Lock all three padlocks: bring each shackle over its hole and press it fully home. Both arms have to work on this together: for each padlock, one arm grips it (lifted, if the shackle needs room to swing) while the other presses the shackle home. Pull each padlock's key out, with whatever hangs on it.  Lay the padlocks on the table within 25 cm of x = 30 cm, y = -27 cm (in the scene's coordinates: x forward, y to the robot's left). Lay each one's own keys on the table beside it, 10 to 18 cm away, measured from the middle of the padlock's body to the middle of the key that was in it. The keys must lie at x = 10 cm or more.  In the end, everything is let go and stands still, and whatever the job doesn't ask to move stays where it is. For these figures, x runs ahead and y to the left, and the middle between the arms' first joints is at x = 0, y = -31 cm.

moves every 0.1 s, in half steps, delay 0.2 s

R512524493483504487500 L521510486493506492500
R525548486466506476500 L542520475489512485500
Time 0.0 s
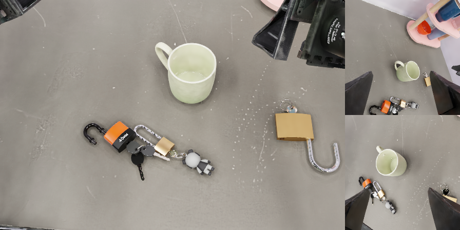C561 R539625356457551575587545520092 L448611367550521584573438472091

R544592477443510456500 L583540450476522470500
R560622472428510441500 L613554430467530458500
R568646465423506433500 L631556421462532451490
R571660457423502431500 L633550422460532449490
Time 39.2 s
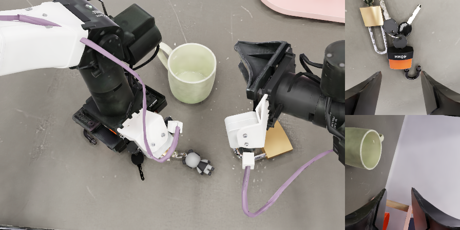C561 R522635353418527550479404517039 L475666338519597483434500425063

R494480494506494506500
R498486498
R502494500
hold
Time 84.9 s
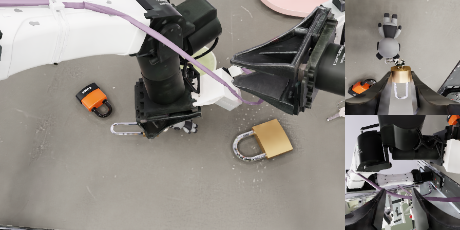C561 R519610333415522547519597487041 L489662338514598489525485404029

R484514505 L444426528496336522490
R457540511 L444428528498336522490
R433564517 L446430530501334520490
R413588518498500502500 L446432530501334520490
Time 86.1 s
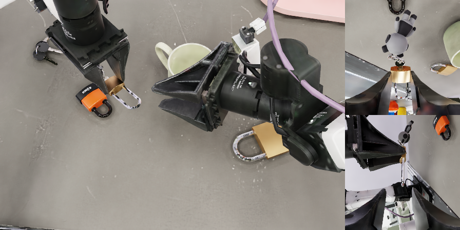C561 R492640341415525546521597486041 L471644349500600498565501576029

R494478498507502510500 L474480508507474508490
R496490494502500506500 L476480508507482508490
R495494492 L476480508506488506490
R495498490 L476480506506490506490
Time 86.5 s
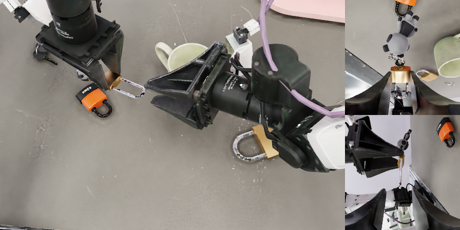C561 R491638342415520548518598490041 L471644349499600498553503585029

R497500490 L478482506506492506490
R499502492 L486484505506496504490
R502506494 L494490504
R502508496 L500498504
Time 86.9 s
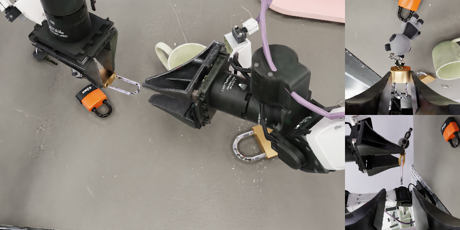C561 R490637342414518548516598491041 L468642350496600500549502587029

R504508496
R502506498
R502504498
hold
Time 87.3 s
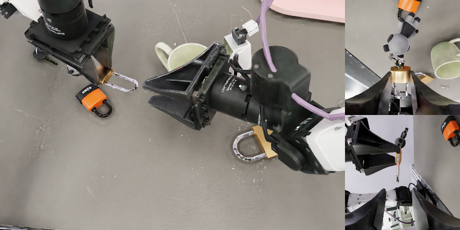C561 R490637341414519548516598490041 L468641350496600501549501587029

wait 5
R492500503
R484500507498500502500
R469500514
R457500521
R454492525
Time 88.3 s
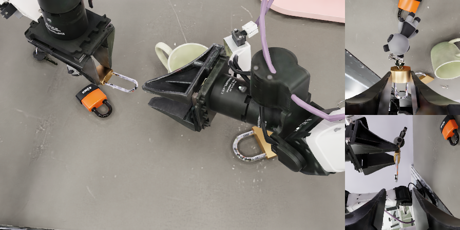C561 R490639341414520547516598488041 L468641350496600501549501587029

R460486527504500504500
R466486524506500504500
R469490522508500503500
R471492520508500501500
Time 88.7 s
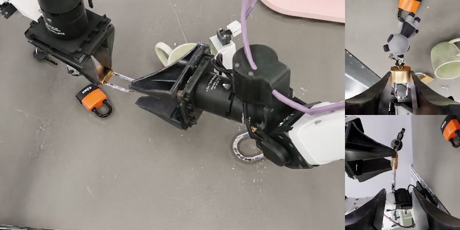C561 R484639343414521547517598488041 L468641350496600501549501587029

R473490518508500501500
R477486518508500501500
R481486515516500497500
R485490513522498492500
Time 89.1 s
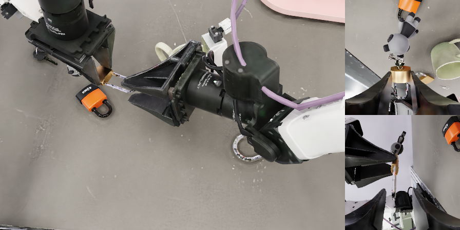C561 R481640345414520547517598488041 L468641350496600501549502587029

R489494511520498493500
R491494511516498495500
R491494509510498497460
R491494509508500497460
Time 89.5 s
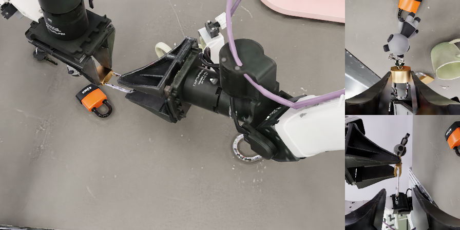C561 R481639345414519547519598495041 L468641350496600501549502587029

R491494509506500498473
R493496509
R493496509
R492496507
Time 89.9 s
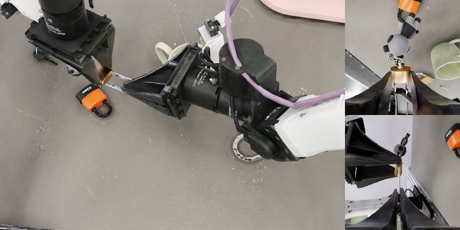C561 R481639345414519547520598496004 L468641350496600501549502587029

R494496506
R496496504
R496496504
R492498505
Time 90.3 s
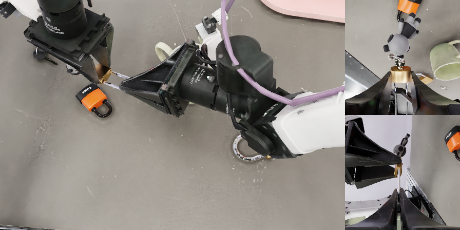C561 R480639346414519547521598498004 L467641351495600501549501587029

R492498507
R492496505
R496496504 L504498498
R496496502 L506498496
